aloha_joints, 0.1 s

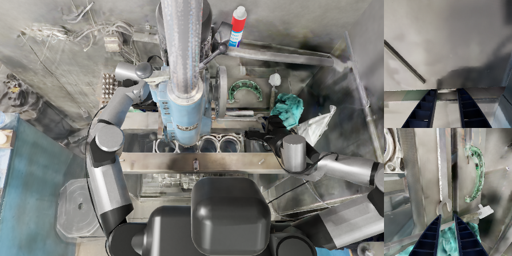R joints 66 -127 -57 -136 151 -44 101, 448 -255 43, 71 11 -70, 70 -1 71, 21. L joints -95 44 -87 -41 -74 -84 -107, 516 228 -6, -1 -2 -100, 0 -100 2, 30. Camera 27 48 1048, 36 -1 -93, 0 -100 0
[-1.660, 0.764, -1.520, -0.713, -1.291, -1.467, -1.868, 0.29, 1.154, -2.222, -0.993, -2.377, 2.631, -0.769, 1.764, 0.20]

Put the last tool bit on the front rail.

[-1.705, 0.791, -1.512, -0.721, -1.282, -1.516, -1.866, 0.17, 1.023, -2.102, -1.016, -2.460, 2.423, -0.813, 1.591, 0.21]
